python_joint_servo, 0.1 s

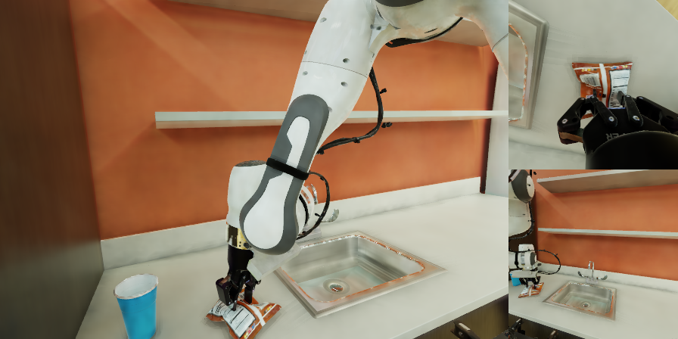R joints 21 22 9 -138 -15 169 13, 452 281 39, 13 8 -99, -47 88 1, 46. Camera -72 422 434, 93 -34 -13, -35 -94 -5
arm.servo_j([0.359, 0.391, 0.158, -2.403, -0.255, 2.942, 0.222])
arm.gripper.move(0.046)

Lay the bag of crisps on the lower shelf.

arm.servo_j([0.398, 0.404, 0.121, -2.395, -0.295, 2.963, 0.271])
arm.gripper.move(0.045)
